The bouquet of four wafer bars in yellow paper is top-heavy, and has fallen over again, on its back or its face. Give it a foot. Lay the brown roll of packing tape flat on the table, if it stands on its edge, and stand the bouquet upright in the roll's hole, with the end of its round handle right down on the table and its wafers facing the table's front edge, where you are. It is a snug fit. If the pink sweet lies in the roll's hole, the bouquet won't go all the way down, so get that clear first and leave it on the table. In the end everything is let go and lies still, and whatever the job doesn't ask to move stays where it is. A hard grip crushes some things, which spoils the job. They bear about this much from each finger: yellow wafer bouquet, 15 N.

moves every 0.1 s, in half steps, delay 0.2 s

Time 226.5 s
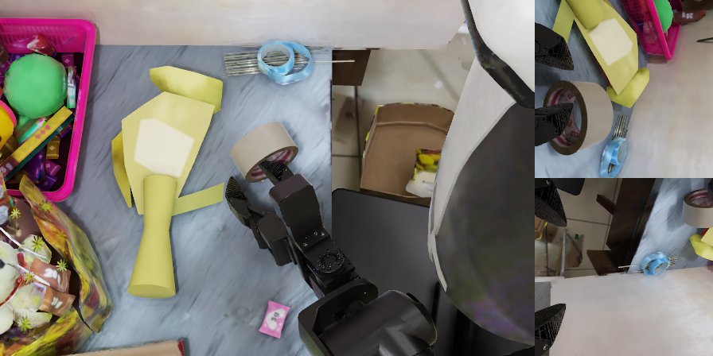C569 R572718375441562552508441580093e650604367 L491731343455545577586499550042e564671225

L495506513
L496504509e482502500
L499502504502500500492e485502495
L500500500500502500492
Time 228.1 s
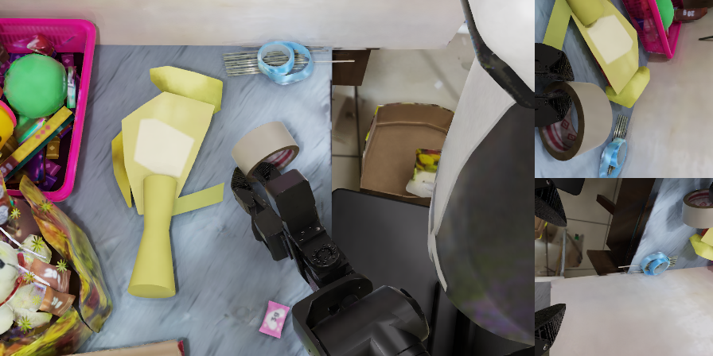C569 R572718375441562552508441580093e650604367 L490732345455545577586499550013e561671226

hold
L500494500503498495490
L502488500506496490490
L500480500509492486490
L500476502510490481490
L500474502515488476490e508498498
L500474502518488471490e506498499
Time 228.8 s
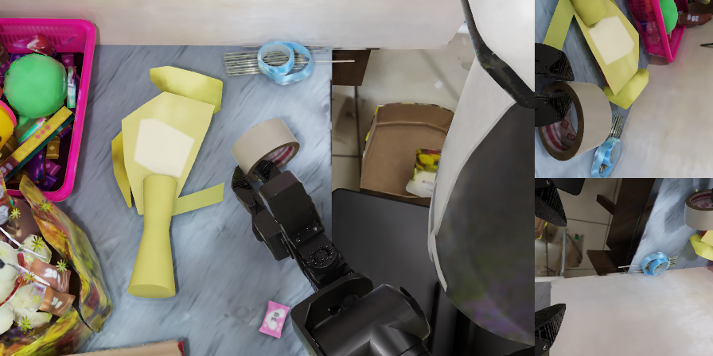C569 R572718375441562552508441580093e650604367 L490730345456545578584490553013e562671226

L500480500516488470490
L500480500516486468490
L503478503515488466490
L502480502514488468490e501500504
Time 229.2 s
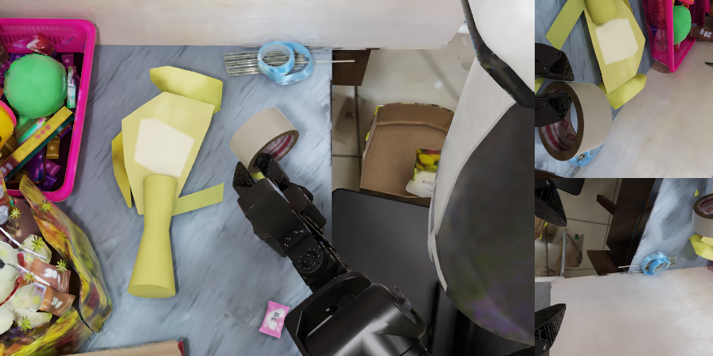C569 R572718375441562552508441580093e650604367 L491726346459546579575467558012e564671227

L500480502514488468490e494502499
L502486502511490467490
L498486502511492467490
L499482504513490466490
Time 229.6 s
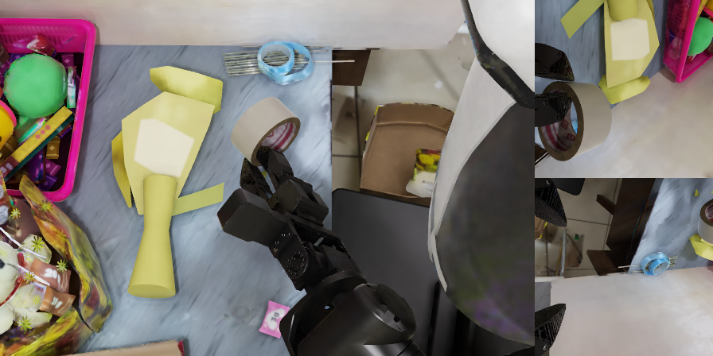C569 R572718375441562552508441580093e650604367 L494723347465548581559444558012e565671228

L500486502511490465490e484504503
L502488502509492465490e475504499
L504496499505496466490
L505494503507496466490
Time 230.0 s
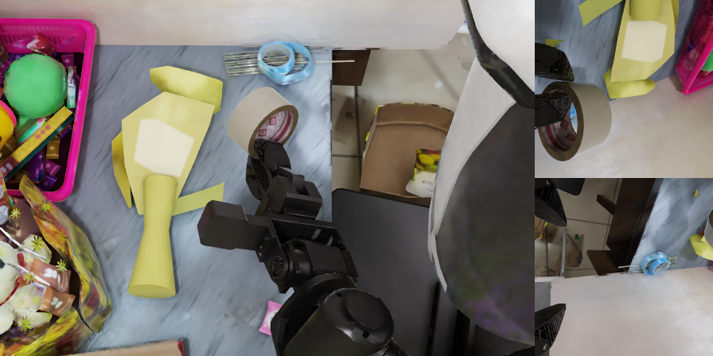C569 R572718375441562552508441580093e650604367 L495720348473549583538426556012e565672232

L503492505505496464490e473506510
L503494503502496463490e464506502
L507498503501498465490
L511500506501500465490
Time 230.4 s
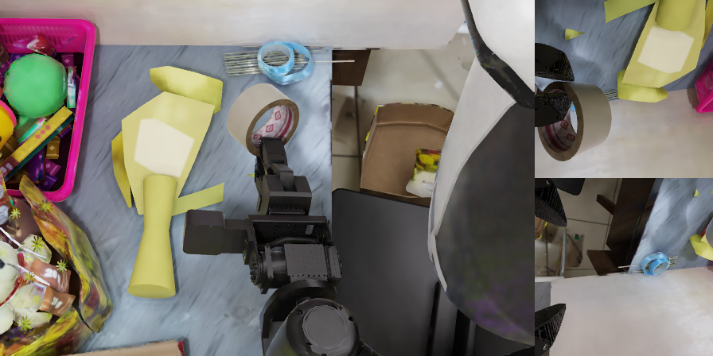C569 R572718375441562552508441580093e650604367 L498719349484551584515417554012e561673234

L510500506498500464490e463504510
L508498507496500464490e455502502
L513504505490502465490
L518506508488502466490
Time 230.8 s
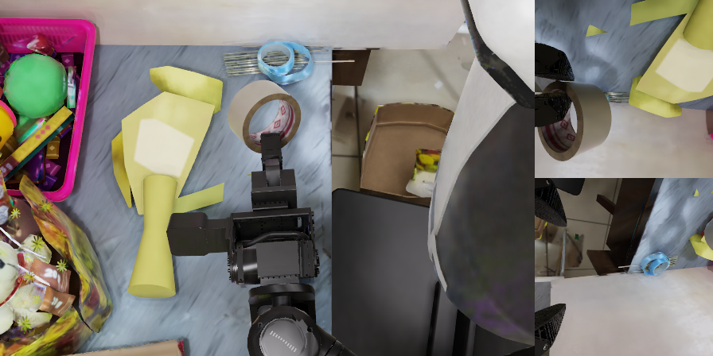C569 R572718375441562552508441580093e650604367 L501719350497554584494416553012e555674236

L517504513486502466490e464500512
L519504510483502467490e458500505
L520510506478502472490
L523510509478502472490
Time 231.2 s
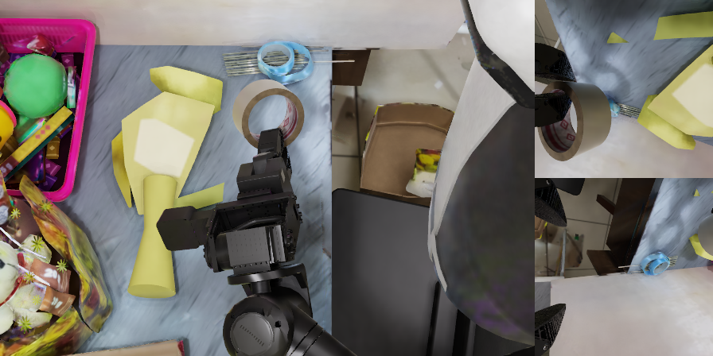C569 R572718375441562552508441580093e650604367 L505720351514561578471427562012e548674240

L523506513476500475490e470498523
L519506512473498477490e465496518
L522510506469500482490
L521510510469498482490
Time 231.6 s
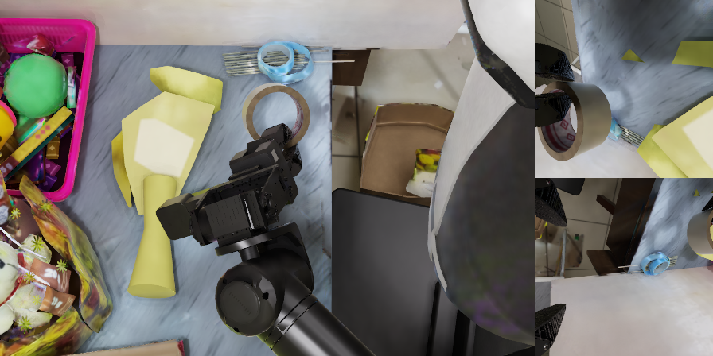C569 R572718375441562552508441580093e650604367 L509723352527570566458447574012e543674245

L519510512468496484490
L517512511466494487490e466492532
L517512511467494491490e461490527
L515516503464496495490
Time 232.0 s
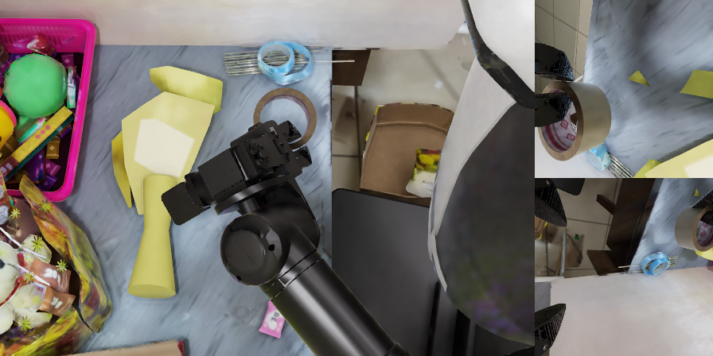C569 R572718375441562552508441580093e650604367 L513726353535580549450472582012e539674252

L515520505466494495490
L514518507471492496490e444480526
L505514503480496500490
L498514500493502504490
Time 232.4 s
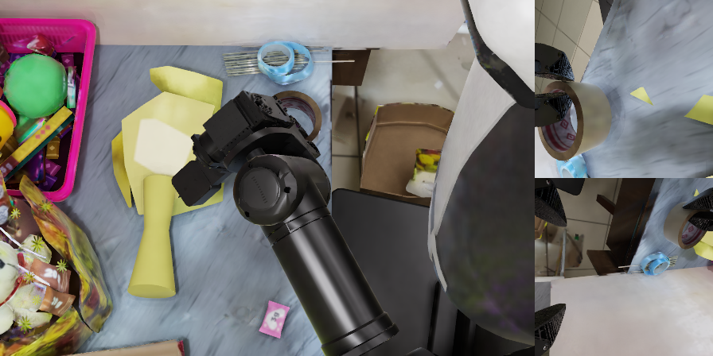C569 R572718375441562552508441580093e650604367 L516730353538587530444495583012e533672258

L500514500
L500514500e469492488
L500514500e461488488
L492514493
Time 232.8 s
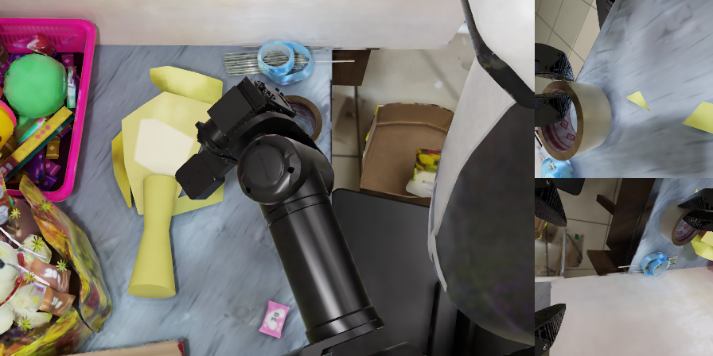C569 R572718375441562552508441580093e650604367 L517733354538589526444500583012e527670260

L498510498
L500510502
L498506502e476490495
Le476490495
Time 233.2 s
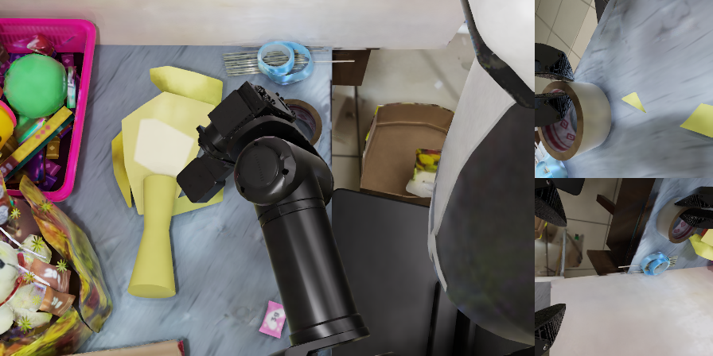C569 R572718375441562552508441580093e650604367 L516735353537589525444500583012e523669258

L493500497
hold
hold
hold
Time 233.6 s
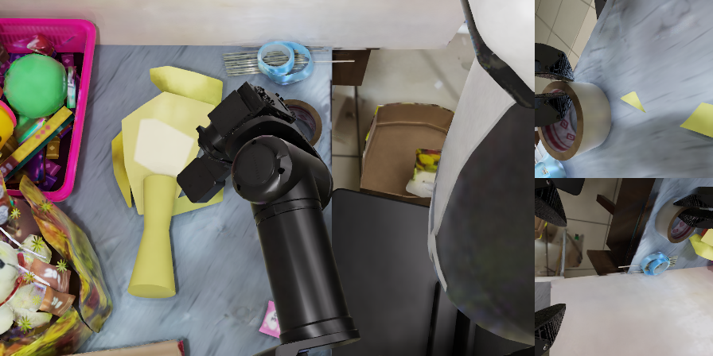C569 R572718375441562552508441580093e650604367 L516736353537589525444500583012e520668257

hold
L500500500500500500525
L500500500500500500525
L500500500500500500521
L500500500500500500509
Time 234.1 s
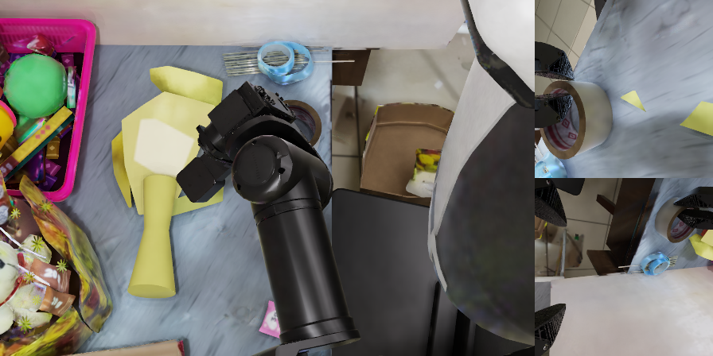C569 R572718375441562552508441580093e650604367 L516736354537589525444500583021e520668257

hold
hold
hold
hold
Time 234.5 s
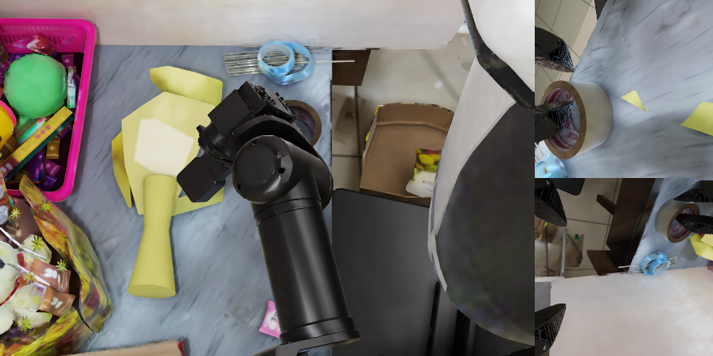C569 R572718375441562552508441580093e650604367 L516735354537589525444500583036e520667257

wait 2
L493484495
L488470490
L477448487
L469432482e452480478
L466448483500514502500e433466482
L465474481502532508500
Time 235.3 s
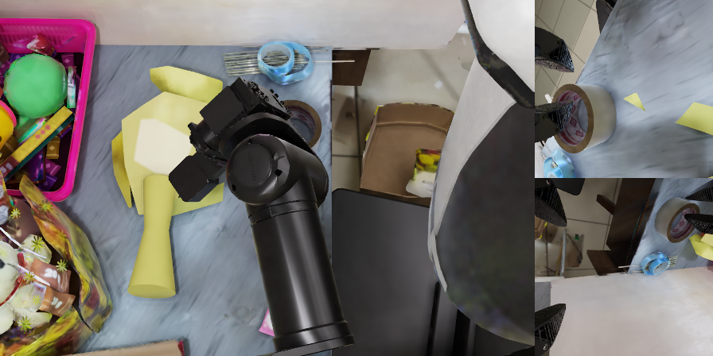C569 R572718375441562552508441580093e650604367 L514728351538589525444500583036e517666255

L469488478500538508500
L469490478500538508500
L467488481500538508506e440452505
L469490480500538508506e438446505
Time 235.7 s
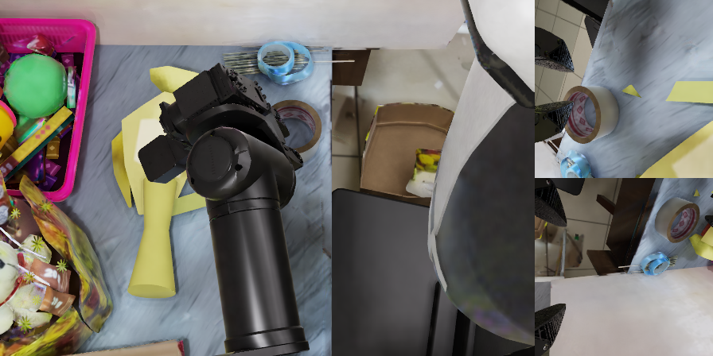C569 R572718375441562552508441580093e650604367 L508722348539590518463497593036e506660254

L460492478501538512507
L467492479501536512500
L469492478501536512505
L471492482503538512500e460450513
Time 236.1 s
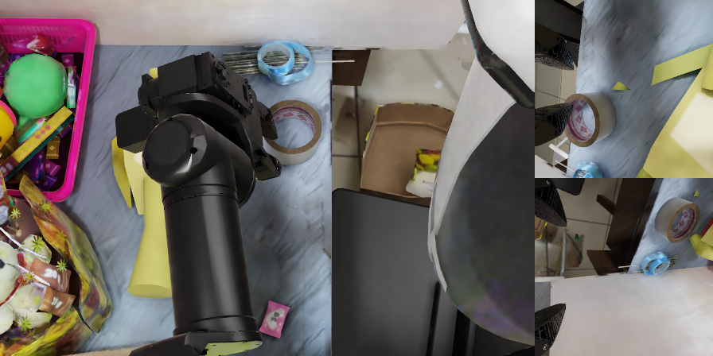C569 R572718375441562552508441580093e650604367 L502720344538592509490495599042e496651256

L471492482501536512500e458444513
L464494477499536516500
L469496478501536514505
L472496484501536514500
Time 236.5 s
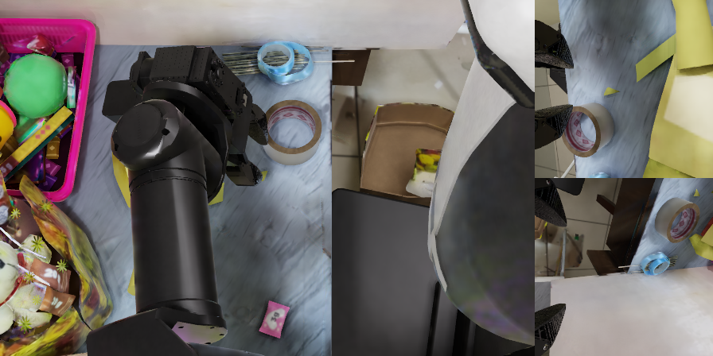C569 R572718375441562552508441580093e650604367 L497718340531595501517493598046e490642258

L470496484501536516505e473450518
L472496484501536516500e473444516
L464498477498538519500
L469500478498536519500
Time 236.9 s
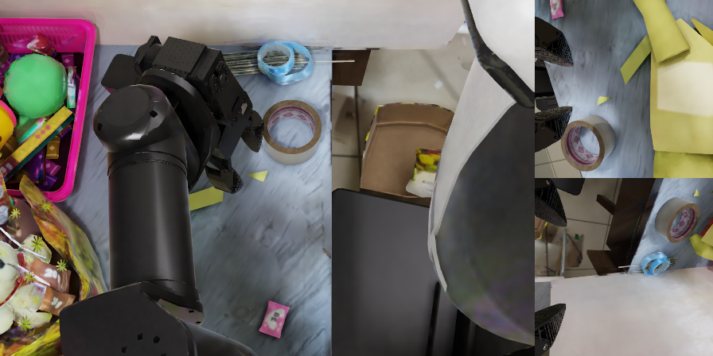C569 R572718375441562552508441580093e650604367 L492717337522598496542494591051e486636260

L471500482500534518505
L474498483500536518505e486460509
L474500483498536517506e486458513
L469500482496536521500
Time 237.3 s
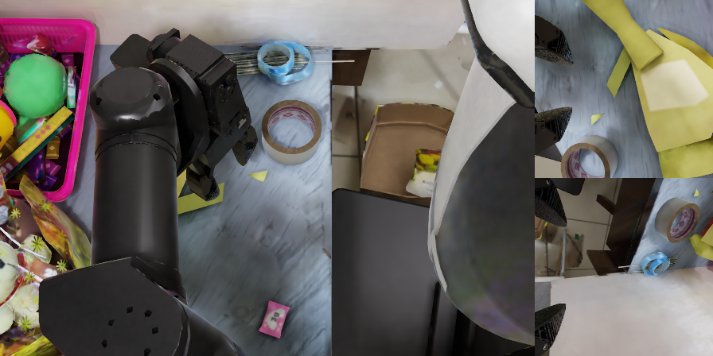C569 R572718375441562552508441580093e650604367 L486717333507599493564501577053e483629262

L473502481498534519505
L478502482498534517500
L476504483496534519500
L476506485496534521500
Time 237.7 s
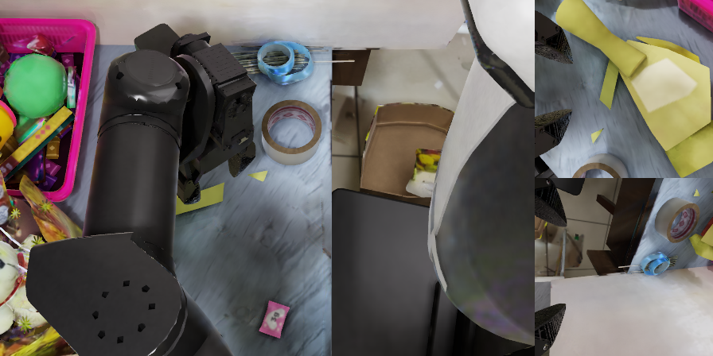C569 R572718375441562552508441580093e650604367 L481717330492599491580512559059e481624264

L478506484496534519500
L480506484494534520500
L478508482492532520506
L480510484492532520506
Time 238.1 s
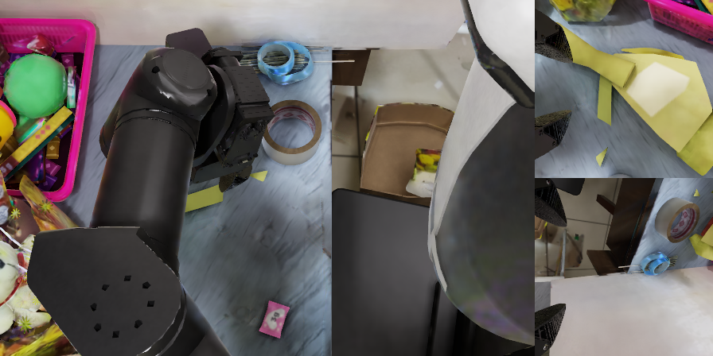C569 R572718375441562552508441580093e650604367 L476718327477597492588524540060e481622264

L481508486492530518507
L487508488493526514500
L488506490495522513500
L494504493495512507500
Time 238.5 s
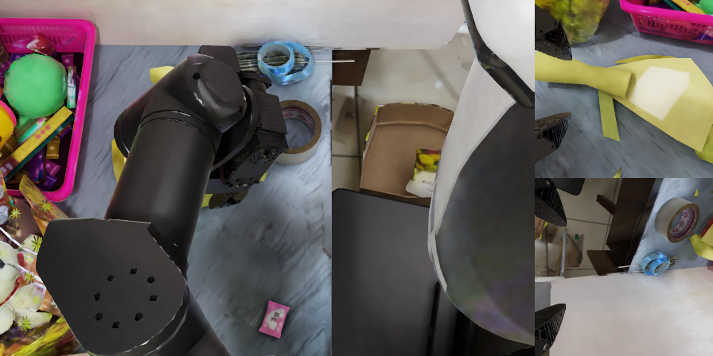C569 R572718375441562552508441580093e650604367 L470720323461592494590539517066e481622264

L495504495495510507500e506516499
L489504494496514509500e506520499
L495510495496516509500
L494508493494514510500
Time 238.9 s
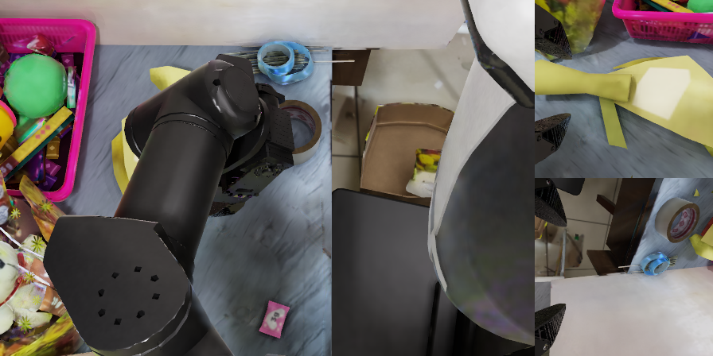C569 R572718375441562552508441580093e650604367 L468720322454589496588546506068e481623264

L499506494495510505500
L502504498
hold
hold
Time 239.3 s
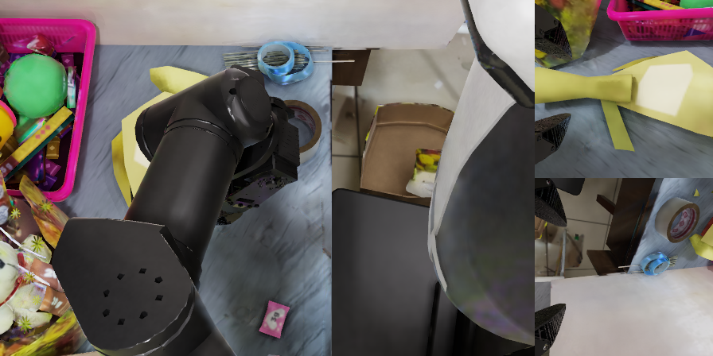C569 R572718375441562552508441580093e650604367 L467722321449586497586551498068e482624264

hold
L485526497496498499500
L474548495493496495500
L472550494493494495500
L483528496495496497500
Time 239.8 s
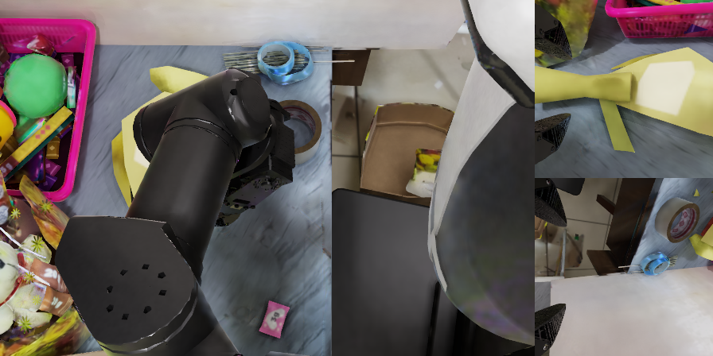C569 R572718375441562552508441580093e650604367 L465725321450587496587550497068e482625266

L487524497
L485526497e511524502
L487526497e510526500
L493522497
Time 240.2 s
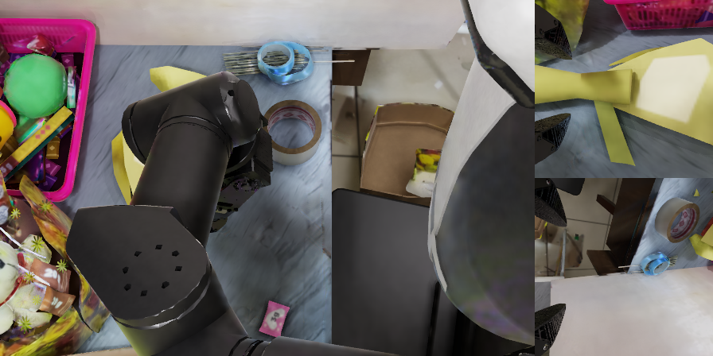C569 R572718375441562552508441580093e650604367 L461731320452587492588548497068e484627269

L492516500
L494510499
L496512499
L494512499
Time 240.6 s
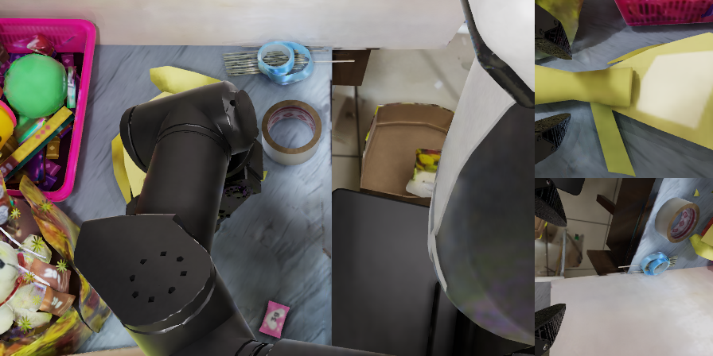C569 R572718375441562552508441580093e650604367 L459735319452587492588548498068e485630269

L494514499
L494512501
L496508501500500502495e506514499
L498502500500500502495e505512497
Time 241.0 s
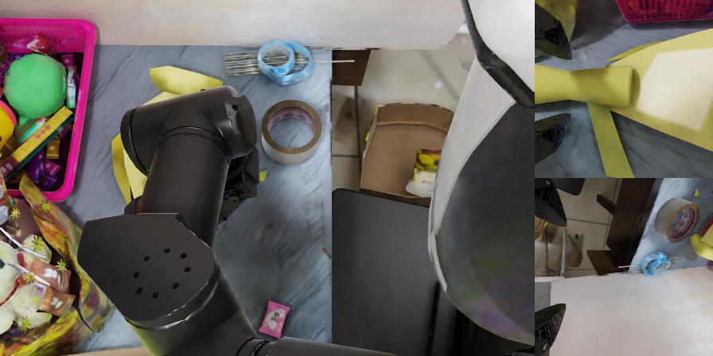C569 R572718375441562552508441580093e650604367 L458738319452588492588548498068e486631269

L504502499500498500490
L500500500500498500490
L500500500500500500490
L502500500500500498490
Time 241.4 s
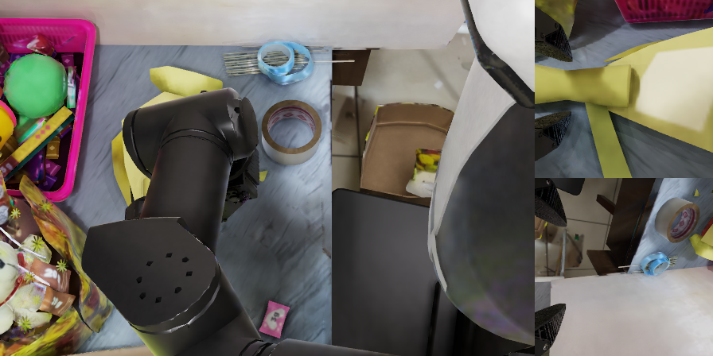C569 R572718375441562552508441580093e650604367 L457738319451587492587549498063e487632269

L502502500500500498490
L502500500500500500490
L500500500500500500490
L500500500500500500490
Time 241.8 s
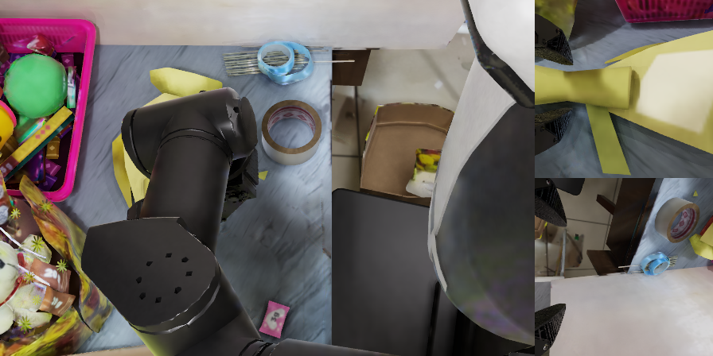C569 R572718375441562552508441580093e650604367 L457738319452587492588548498054e487632269

L500500500500500500490
L500500500500500500495
L500500500500500500495
L500500500500500500495
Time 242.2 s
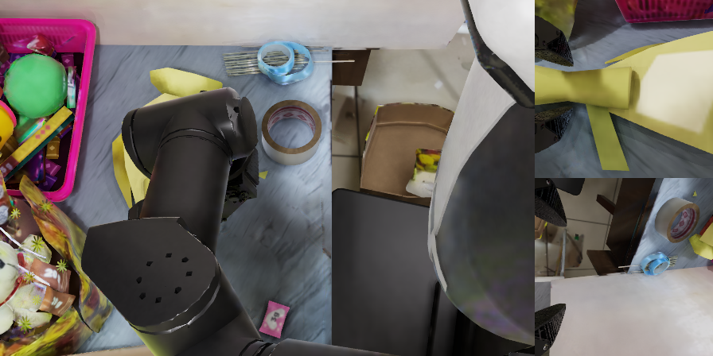C569 R572718375441562552508441580093e650604367 L457738319452587492587548498052e486632269

L500500500500500500505
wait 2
L503490503506500499500
L506478507512502499500
L506464509518504498500
L503454512522504499500
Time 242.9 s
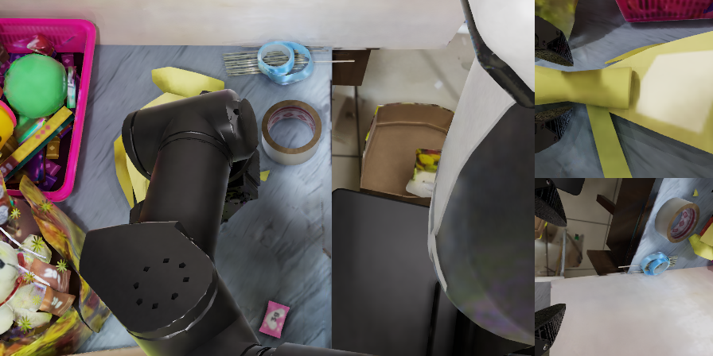C569 R572718375441562552508441580093e650604367 L459738319452588494588548498052e486632266

L511446522531504499500
L521444530536506498500
L528446537538508498500e495504413
L530448536538508498500e503510420
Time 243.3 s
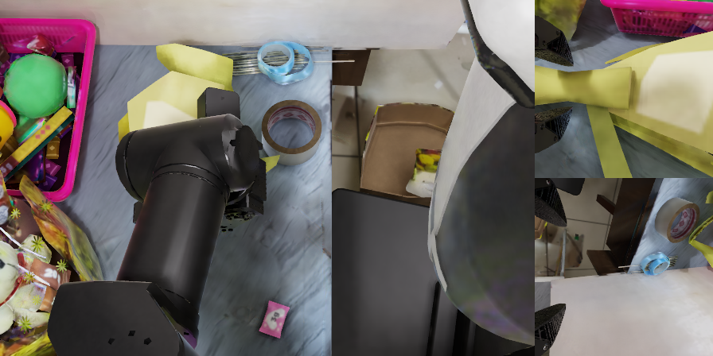C569 R572718375441562552508441580093e650604367 L462730323454588511589545504052e482630253

L541456540538506496500
L543458540538506496500
L546462543538508496500
L548464541536508496500
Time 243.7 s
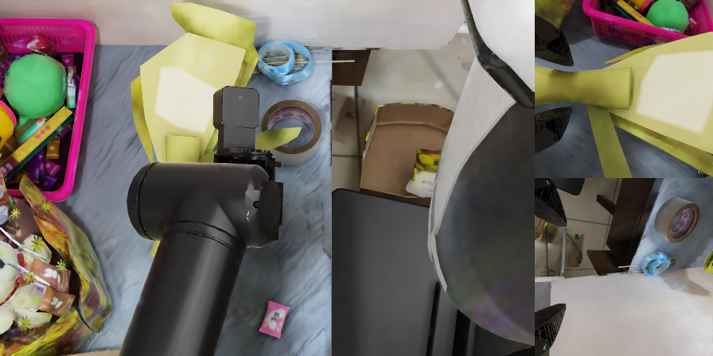C569 R572718375441562552508441580093e650604367 L469720331457583537590542511052e482631238

L552468540536508496500
L552470542536508494500
L554474541534506495500e531536463
L554474543536506494500e534540470
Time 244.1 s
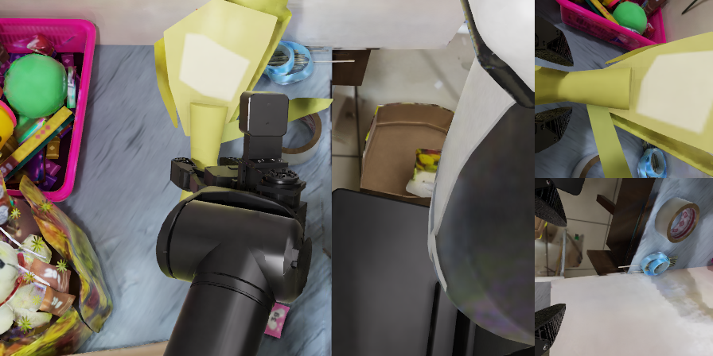C569 R572718375441562552508441580093e650604367 L478712340462570560592535517052e485633228

L538486526523504495500
L532488526520504498500
L541478540530504498500
L537488527521504495500
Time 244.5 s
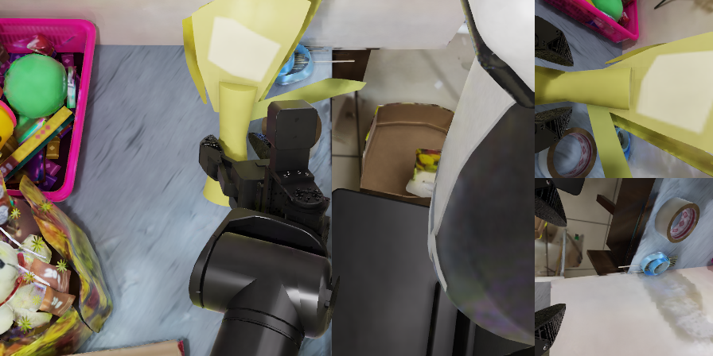C569 R572718375441562552508441580093e650604367 L487708348467557575594529519052e490639223

L538496526520504496500
L540480542530504498500
L539492530521504495500
L536500523518504496500e529534502
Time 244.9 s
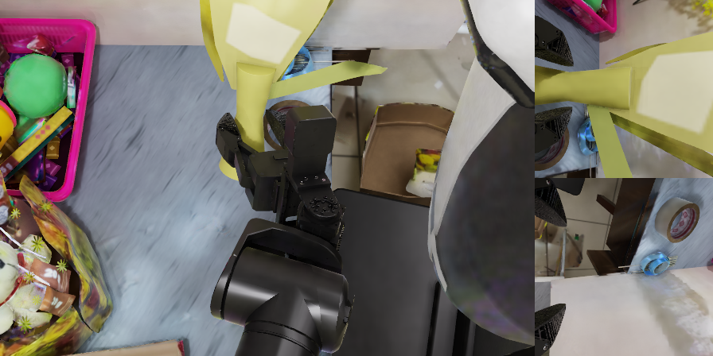C569 R572718375441562552508441580093e650604367 L494704355470542586595523521052e494644222

L529490531522504497500e530536506
L535494529520504496500
L521494520514502497500
L516500515512502497500
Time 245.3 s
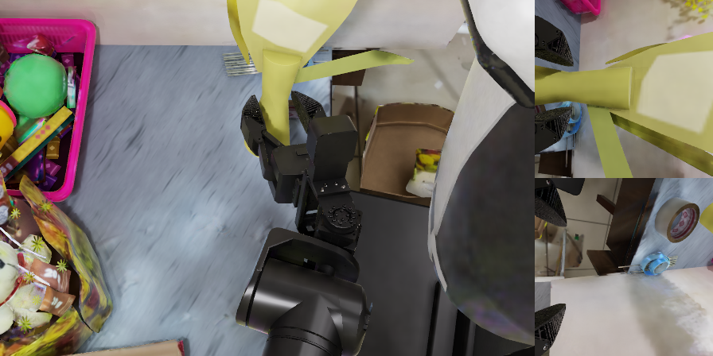C569 R572718375441562552508441580093e650604367 L502703361475530592596517521052e499651223

L514502515512502499500
L515506513510500500500
L515504511508500498500
L513502512508502498500
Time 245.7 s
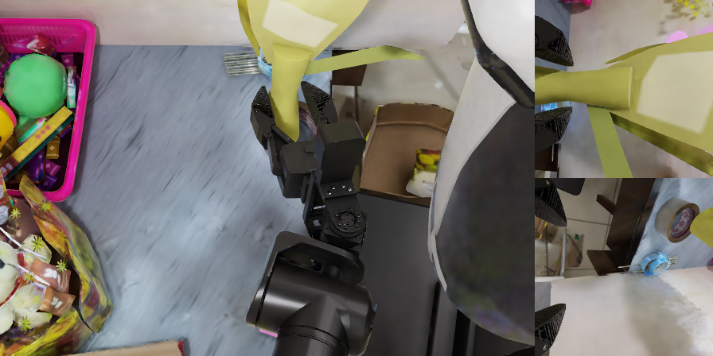C569 R572718375441562552508441580093e650604367 L505703364476522595597514521052e502654225

L509500512508502500500
L508502510508500500500
L510502508506500499500
L507500505
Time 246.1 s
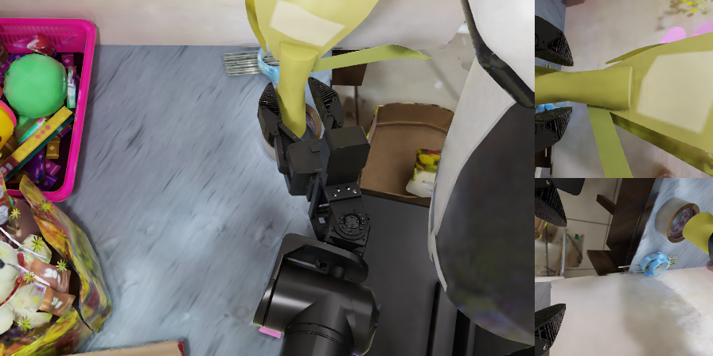C569 R572718375441562552508441580093e650604367 L507703366477517596597512521052e505657228

L500496502
L500496502
L500496502
L500496502
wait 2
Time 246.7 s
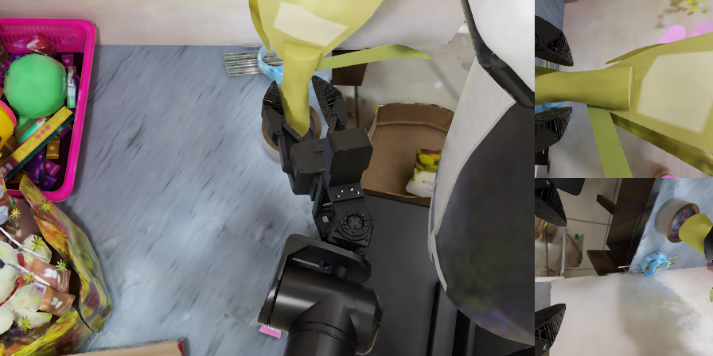C569 R572718375441562552508441580093e650604367 L508704367478516596597511521052e506658228

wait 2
L502504498502500500500
L503508493
L507514492502500500500
L505514495
L503518497
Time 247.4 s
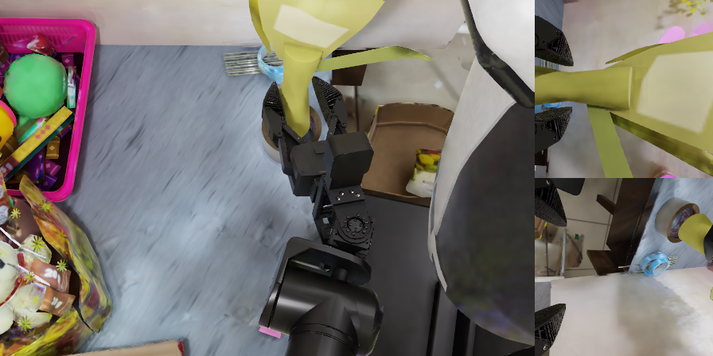C569 R572718375441562552508441580093e650604367 L509704367477514596597511521052e507659229

L502516500
L502516500
L505512505
L510506510
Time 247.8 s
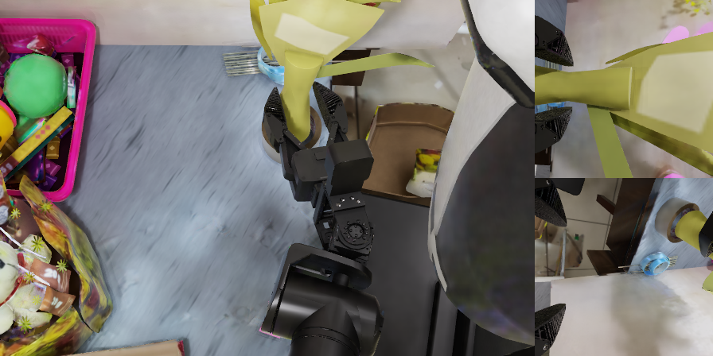C569 R572718375441562552508441580093e650604367 L509707366477514596597511521052e508660229

L511502512
L502506502505500495500
L494508493510500492500
L491512488512500489500
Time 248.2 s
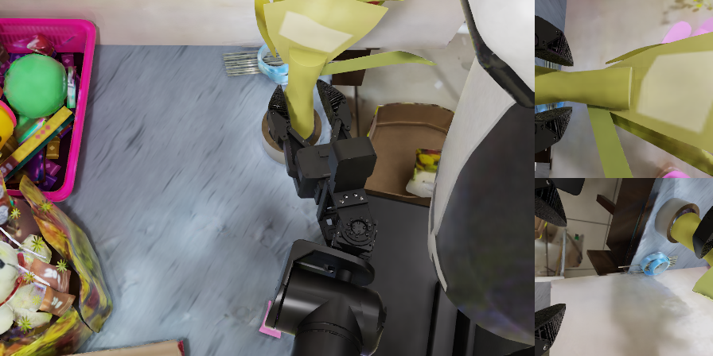C569 R572718375441562552508441580093e650604367 L510708368478513597597510521052e509661231

L492510492510500492500
L492512492508500492500
L492512493508498492500
L490514492510498492500
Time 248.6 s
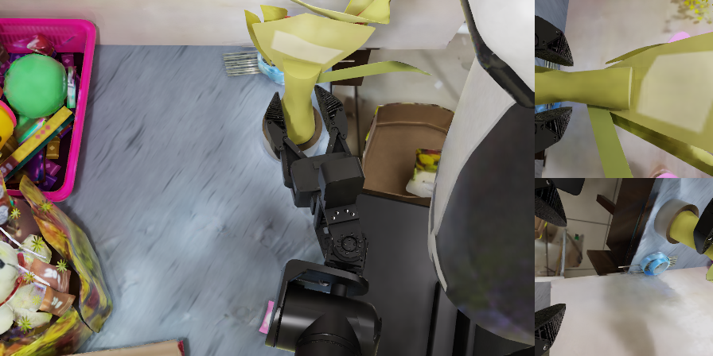C569 R572718375441562552508441580093e650604367 L510709366479506598598502521052e512663231

L492514492510500492500
L492512492507500494500
L495512495
L496514499503500497500
